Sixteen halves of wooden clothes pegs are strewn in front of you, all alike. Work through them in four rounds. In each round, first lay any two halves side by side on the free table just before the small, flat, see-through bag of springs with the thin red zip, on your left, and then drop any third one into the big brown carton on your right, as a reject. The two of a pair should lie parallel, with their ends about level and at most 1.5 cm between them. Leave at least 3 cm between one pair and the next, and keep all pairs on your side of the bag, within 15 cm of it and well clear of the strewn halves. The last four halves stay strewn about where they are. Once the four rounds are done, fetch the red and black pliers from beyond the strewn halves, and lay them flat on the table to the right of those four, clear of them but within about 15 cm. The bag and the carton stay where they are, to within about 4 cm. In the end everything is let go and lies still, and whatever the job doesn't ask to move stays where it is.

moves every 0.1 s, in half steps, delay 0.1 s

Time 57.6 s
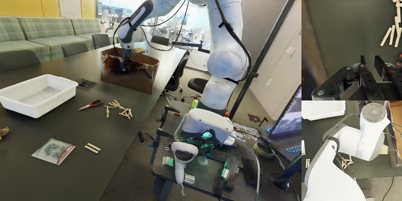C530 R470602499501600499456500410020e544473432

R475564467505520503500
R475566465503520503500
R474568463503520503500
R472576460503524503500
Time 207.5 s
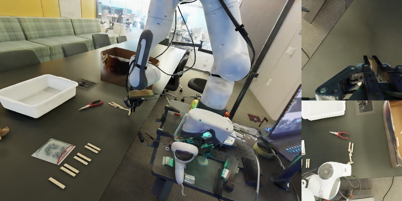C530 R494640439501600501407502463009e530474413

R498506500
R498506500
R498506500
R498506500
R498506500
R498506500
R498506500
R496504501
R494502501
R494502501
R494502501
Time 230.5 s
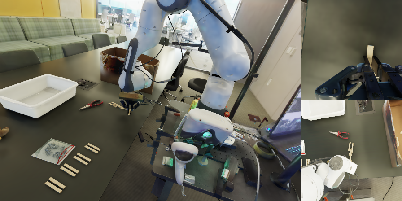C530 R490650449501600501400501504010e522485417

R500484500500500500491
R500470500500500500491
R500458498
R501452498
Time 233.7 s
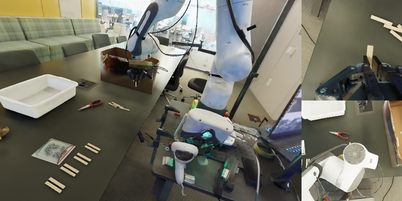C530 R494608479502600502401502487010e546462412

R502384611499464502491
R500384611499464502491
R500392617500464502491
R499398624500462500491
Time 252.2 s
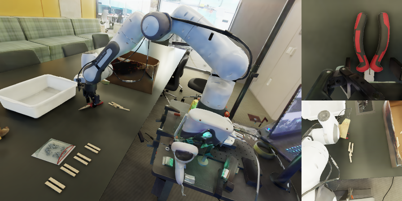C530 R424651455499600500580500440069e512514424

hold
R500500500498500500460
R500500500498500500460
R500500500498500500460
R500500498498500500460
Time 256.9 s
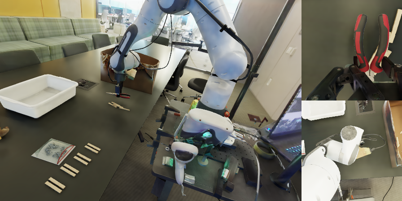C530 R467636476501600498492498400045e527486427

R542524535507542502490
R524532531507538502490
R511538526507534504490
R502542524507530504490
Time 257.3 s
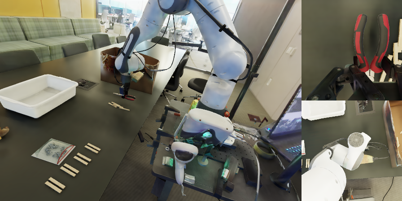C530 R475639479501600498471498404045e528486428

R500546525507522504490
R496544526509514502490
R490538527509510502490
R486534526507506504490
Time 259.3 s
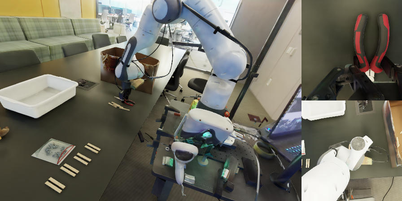C530 R476651483499600501460501408045e524495431

hold
hold
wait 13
R504498499500500498526
R504498499500500498526
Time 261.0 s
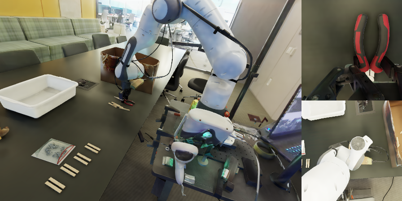C530 R475651483499600501460501408045e524495431

R504496499500500498526
R502496500500500498518
R502480500500500500510
R502466500
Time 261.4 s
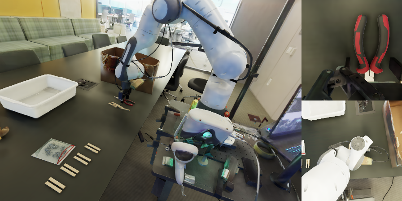C530 R476651483499600501460501408069e524495431

R501434498
R501408496
R501378487
R503358477
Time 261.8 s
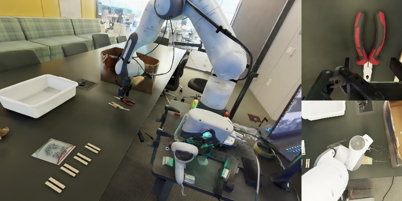C530 R474643483498600502460501408070e526490429

R502354467
R503356462499498494500
R507378461499498494500
R508396465499498494500
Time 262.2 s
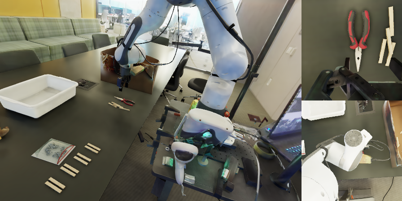C530 R472623480497600502460500408070e532477422

R512426474499500494500
R514446482501500494500
R515470492501500494500
R514484497501498494500
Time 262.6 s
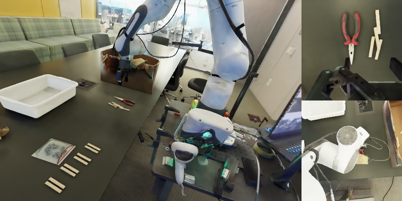C530 R471612476497600501460500408070e538469417

R513492501501498494500
R511496503501498494500
R509496504501498494500
R507494504501498494500
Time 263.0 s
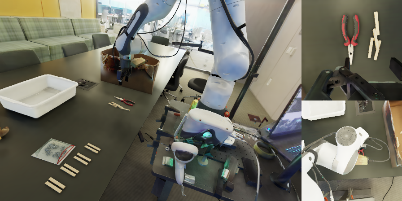C530 R472611475497600501460500408070e539468416

R505494503
R499494504
R497496503
R495498503
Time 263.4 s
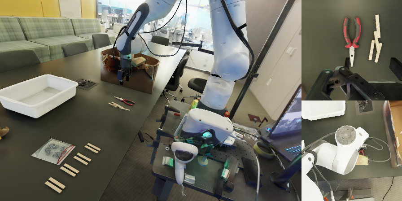C530 R473611476500600501461501408070e539468416

R497500503
R497502503
R499504502
R499504502
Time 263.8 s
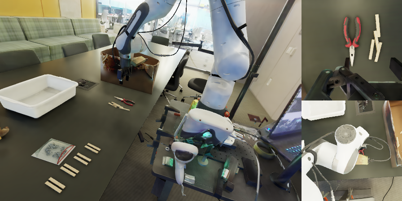C530 R473610476500600501461501408070e539468416

R499504502
R499504502
R499504502
R500504500
R500504500
R500504500
R500504500
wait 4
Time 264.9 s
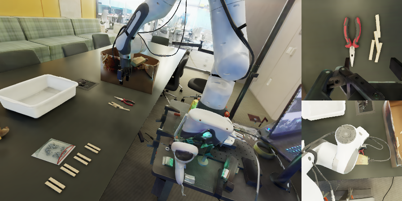C530 R473611476500600501461501408070e539468416

hold
hold
hold
hold
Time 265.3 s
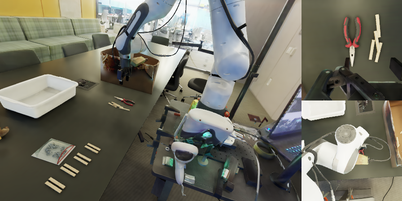C530 R473611476500600501461501408070e539468416

hold
hold
hold
hold
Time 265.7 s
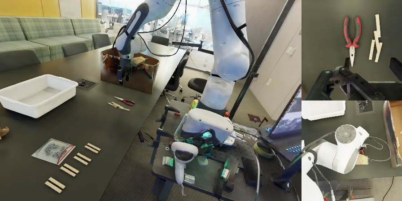C530 R473611476500600501461501408070e539468416

hold
hold
hold
hold
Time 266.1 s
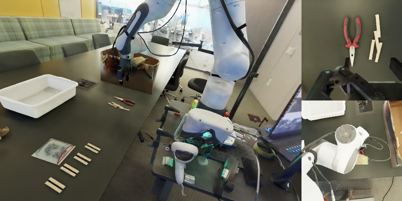C530 R473611476500600501461501408070e539468416

done
